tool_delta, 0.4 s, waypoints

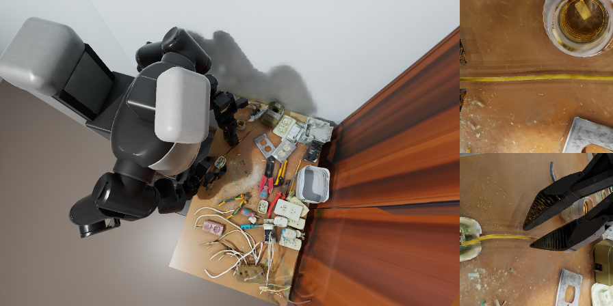R -48 1101 251, 49 62 61, 79 -2 -62, 61. L 16 1093 335, 19 84 -50, 67 -49 -56, 20. Camera 1123, 0 97 26, 100 0 0

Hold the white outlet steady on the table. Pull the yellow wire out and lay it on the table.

R500501503499500500499 L499501503500500500499
